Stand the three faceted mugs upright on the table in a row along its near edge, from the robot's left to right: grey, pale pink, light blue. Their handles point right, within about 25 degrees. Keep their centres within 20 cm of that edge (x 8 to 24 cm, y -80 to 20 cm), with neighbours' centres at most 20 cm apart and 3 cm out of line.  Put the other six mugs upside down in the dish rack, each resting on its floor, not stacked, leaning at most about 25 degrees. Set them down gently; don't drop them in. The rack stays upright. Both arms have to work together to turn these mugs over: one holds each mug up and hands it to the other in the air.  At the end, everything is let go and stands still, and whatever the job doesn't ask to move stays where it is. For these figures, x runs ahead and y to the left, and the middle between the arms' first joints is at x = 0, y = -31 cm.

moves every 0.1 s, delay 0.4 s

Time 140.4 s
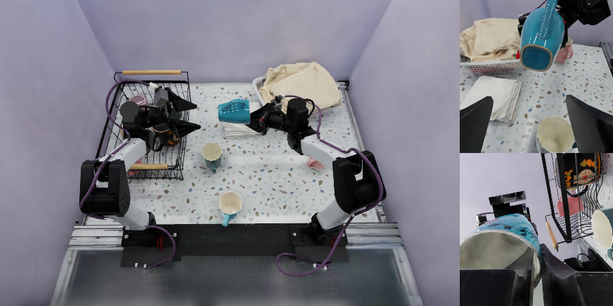C561 R503682387413514548504597477008 L473669383598496521521495402085

R495485500504501505493 L509496503499503499500
R495485500505501505493 L508497504499503499500
R495483501506501504493 L506499505
R495481500507501504493 L505499506
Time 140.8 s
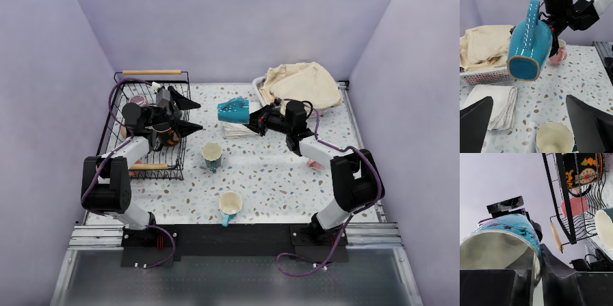C561 R502683388414514548500596473008 L475667382599495516516498401085

R496479501508501504493 L505499505497501499500
R496479500508501505493 L505499505497500499500
R496479500508501505493 L504500505497500499500
R496478501508501505493 L502500504
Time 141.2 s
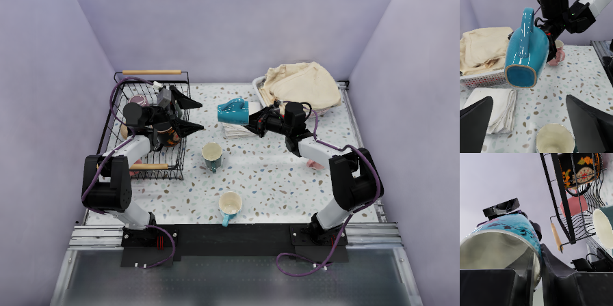C561 R502684387414515548500595470008 L476667381599494514514499401085

R497480500507500504493 L501500504
R498482501506500503493 L500500503
R500486501505501502493 L500499502
R500488501504501502493 L500499502
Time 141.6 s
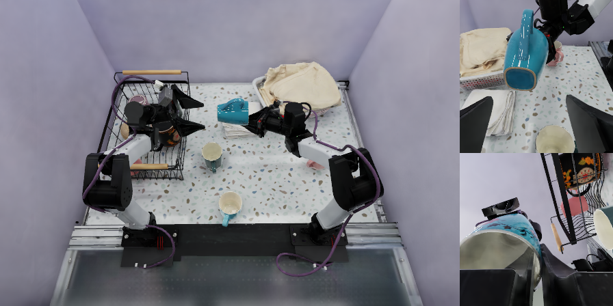C561 R501684387414514549499596471008 L477666382599494513513498401085

R500490500503500501493
R500492500
R500494499
R500494499
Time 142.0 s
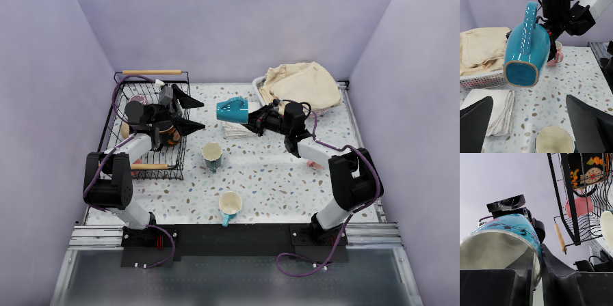C561 R501681388414511549497597474008 L477667382599494513513497401085

R500494499
R500495500
R500497500
hold
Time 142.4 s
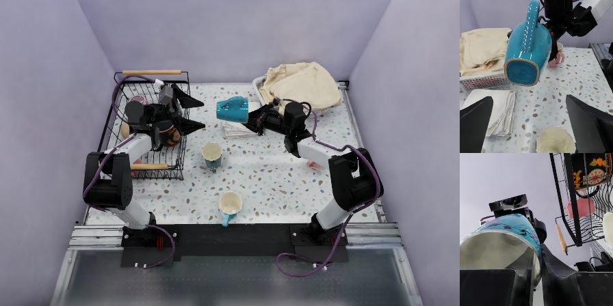C561 R501681388414510550497597475008 L477666383599494514514496401085

hold
hold
R500502500
hold
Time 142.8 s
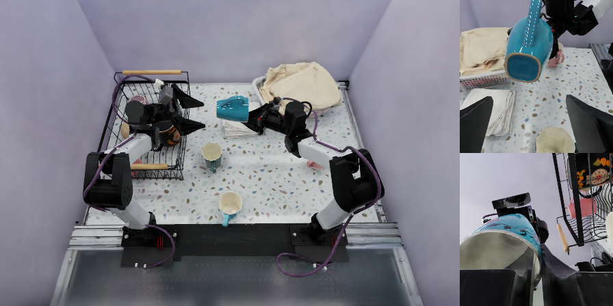C561 R501679388414508550496597477008 L477666383599494514514496401085

hold
hold
L502500501503501501500
L505499502505502501500
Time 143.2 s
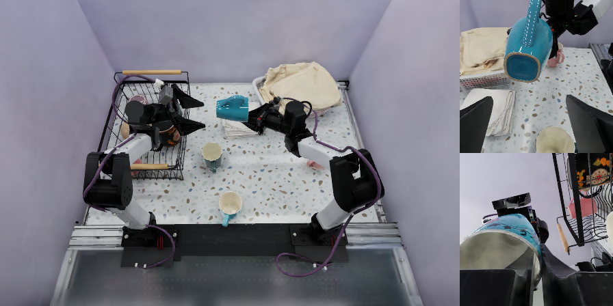C561 R501679388414509550496597476008 L477667383599494514514496401085

L512499505509504502500
L518500508512506502500
L523503511512507503500
L525505512510507503500
L525506510507505503500
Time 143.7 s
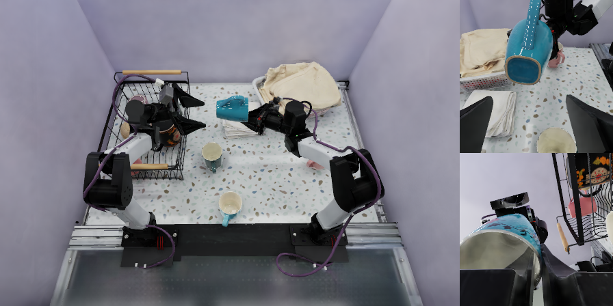C561 R500679388413509549496597476008 L479665383599493513513500401085

L523506507505504502500
L515508505502502502500
L513508505
L512508505
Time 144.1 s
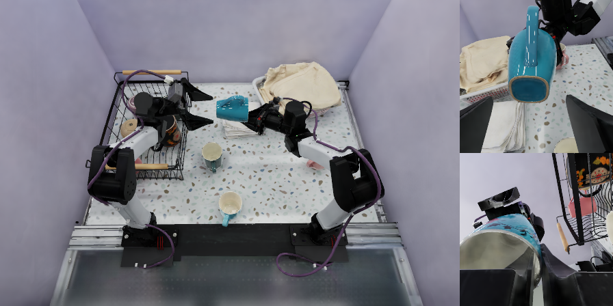C561 R500679388413509549496597476008 L486664386600494506507510401085

L513506505
L512505504
L510505504
L509505504
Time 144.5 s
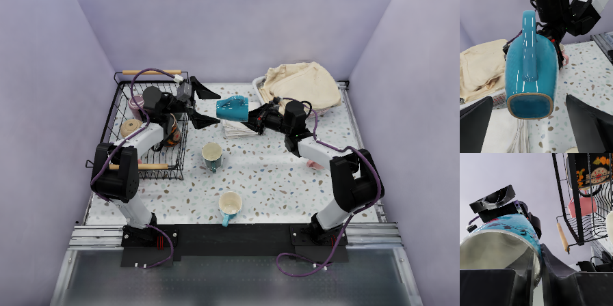C561 R500679388413509549496597476008 L491664386600495502503514401085

L509505503500500500500
L508504503
L507504502
L504504502
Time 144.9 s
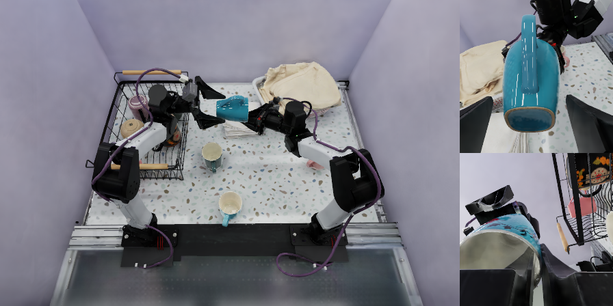C561 R500679388413509549496597476008 L495664386600495502503514401085

L503504502
L501503502
L500503502
L500503502
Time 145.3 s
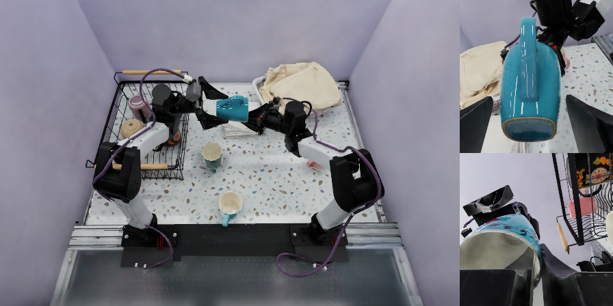C561 R500679388413509549496597476008 L498665385600495502503513401085

L500503502
L500503502501500500460
L500503502501500500460
L500502501501500500460
R499501498 L499501502501500500460
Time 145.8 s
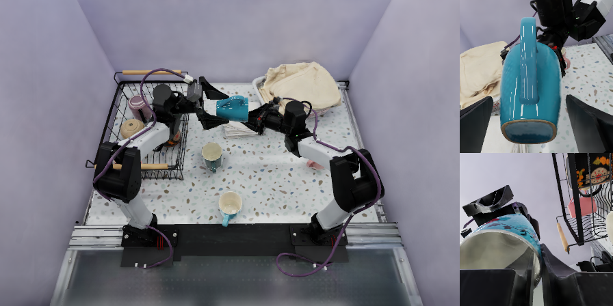C561 R500679388413509549496597476008 L498665386600495502503513401085

R499501498 L499501502500500500460
L500501502501500500460
R499500498
R498500498
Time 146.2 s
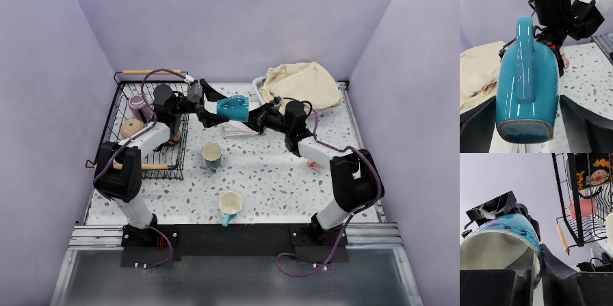C561 R501679388414509550496597476008 L498665385600495501502513401070

R498501498
R499501498
R498500498
R498500498
R499500498
R499500498
R499500498
R499500498
R499500498
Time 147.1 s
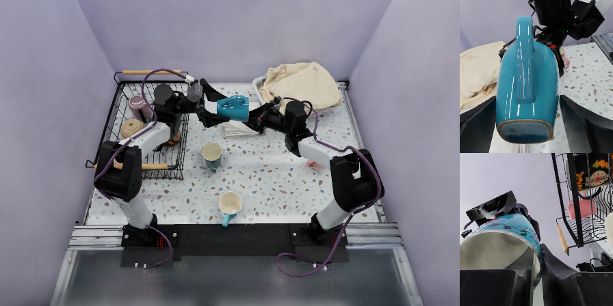C561 R501679388414509550497597477008 L498665386600495501502514401070

R499500498
R499500498
R499500498500499500540
R499500498500499500540
R499501499500500500540
R503504504498503499518 L499493497
R502504504498503499514 L499492497
R502504504498503499507 L499492498
R502504503 L499493498
R502504503 L499493498
